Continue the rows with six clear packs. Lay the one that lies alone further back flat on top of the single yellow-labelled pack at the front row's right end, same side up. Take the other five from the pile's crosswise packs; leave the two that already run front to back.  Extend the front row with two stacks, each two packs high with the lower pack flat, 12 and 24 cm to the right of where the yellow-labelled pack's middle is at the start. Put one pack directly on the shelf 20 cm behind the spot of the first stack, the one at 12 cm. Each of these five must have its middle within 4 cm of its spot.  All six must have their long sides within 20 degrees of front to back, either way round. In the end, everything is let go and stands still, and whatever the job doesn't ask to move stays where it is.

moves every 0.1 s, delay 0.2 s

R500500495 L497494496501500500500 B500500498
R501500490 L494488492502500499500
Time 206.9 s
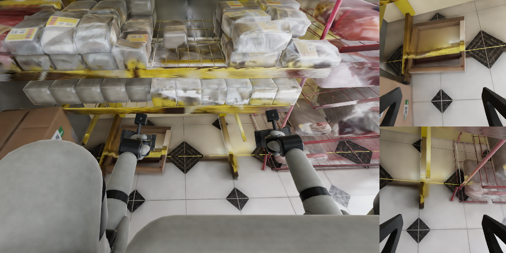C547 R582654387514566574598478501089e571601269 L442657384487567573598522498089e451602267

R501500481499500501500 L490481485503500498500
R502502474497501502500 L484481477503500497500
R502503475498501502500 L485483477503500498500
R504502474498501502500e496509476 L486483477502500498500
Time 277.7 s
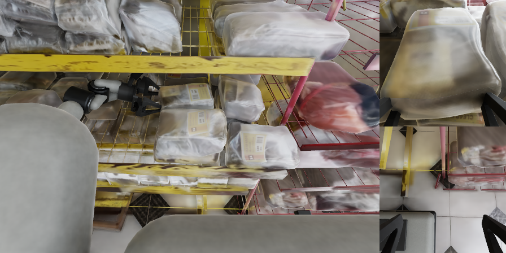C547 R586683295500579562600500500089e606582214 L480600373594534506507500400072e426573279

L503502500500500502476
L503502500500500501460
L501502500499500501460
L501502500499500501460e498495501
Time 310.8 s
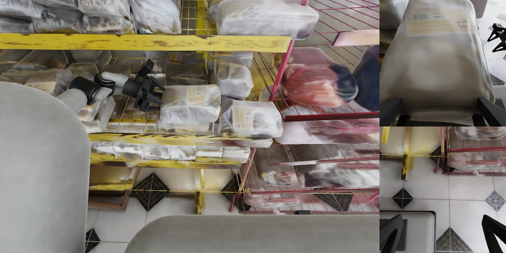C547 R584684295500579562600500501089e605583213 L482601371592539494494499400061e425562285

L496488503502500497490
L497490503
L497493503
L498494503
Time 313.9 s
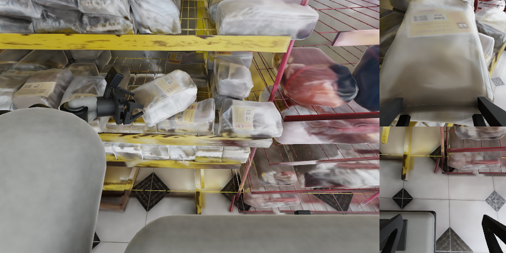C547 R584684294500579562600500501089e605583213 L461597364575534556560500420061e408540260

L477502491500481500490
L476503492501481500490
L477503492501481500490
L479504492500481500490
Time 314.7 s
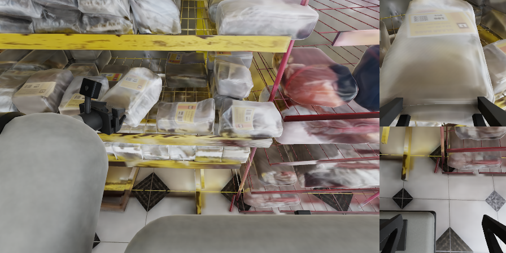C547 R584684295500579562600500501089e605583213 L442599361533533589594501465061e407531255

L496525497498486500490
L497530497497489500490
L499523497498494501490
L498515500500497502490
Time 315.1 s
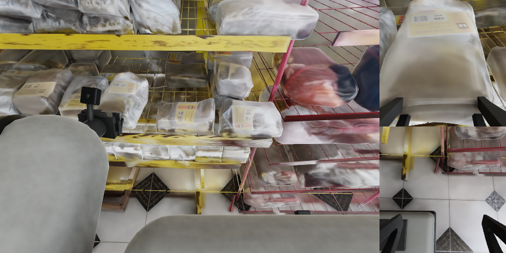C547 R584684295500579562600500501089e605583213 L439606361514535593599499486060e408536257

L500504506503498502490
L502499509504499502490
L503498506503499502490
L503500505502499502490
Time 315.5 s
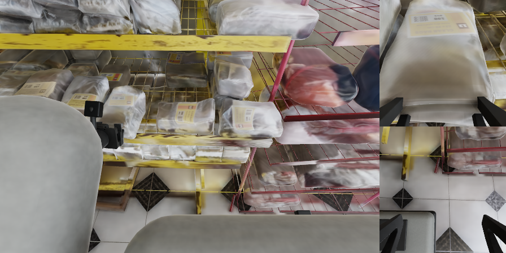C547 R584684295500579562600500501089e605583213 L436615359510538592599499489060e410538260

L503499505
L504499505502500502490
L504498505
L504498505501501501490
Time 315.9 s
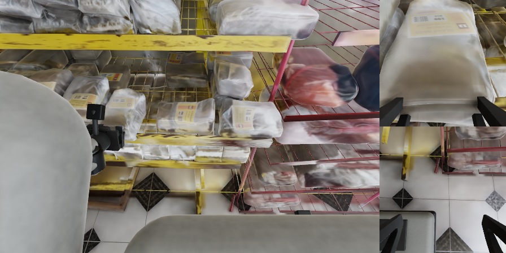C547 R584684295500579562600500501089e605583213 L436618359509539592600500491060e412536265

L503499504
L501500500501501501514
L501501496500501501510
L500500496500500501521
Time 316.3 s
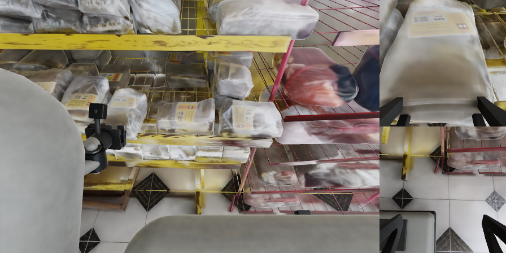C547 R584684295500579562600500501089e605583213 L437618360509539592600500490061e414535267

L501502496500501501513
L500504496499501501508
L501507495
L501507495
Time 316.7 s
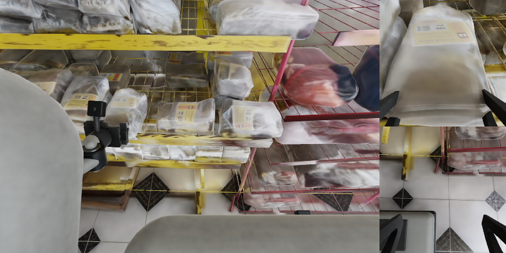C547 R584684295500579562600500501089e605583213 L437615361509536593600500491080e414535267

L501507495
L501506495
L501505496
L501503498
L501502499
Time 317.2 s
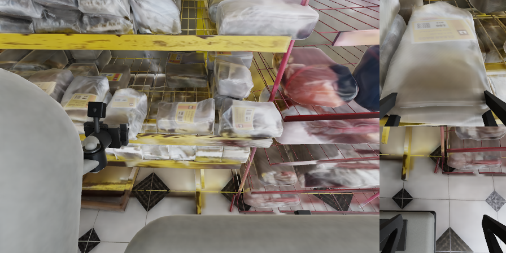C547 R584684295500579562600500501089e605583213 L437616361509537592600500491080e414535267

hold
hold
hold
hold
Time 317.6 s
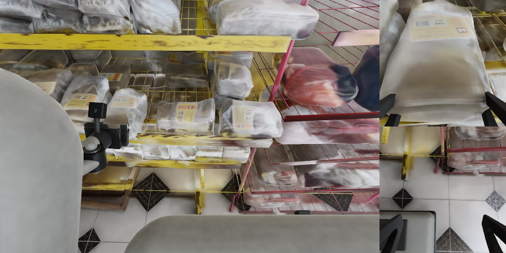C547 R584684295500579562600500501089e605583213 L437617360509538592600500490080e414535267

hold
L499497494
L499494489
L500487480500501500500
L496479476501501501500
L500476483501507501500
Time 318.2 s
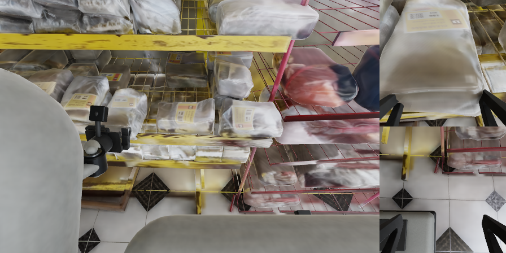C547 R584684294500579562600500501089e605583213 L439617355511540591599500488080e414533265

L505477492500512501500
L510478500498516502505
L514481502497518502505
L516481505497519501505
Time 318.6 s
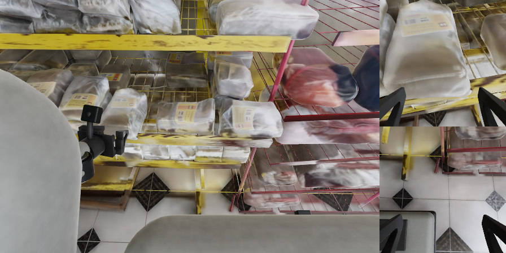C547 R584684295500579562600500501089e605583213 L441611350524542587596501473082e413526259

L515481505497519501500
L514478508498519502500
L512479508499519503500
L513484511499520503500
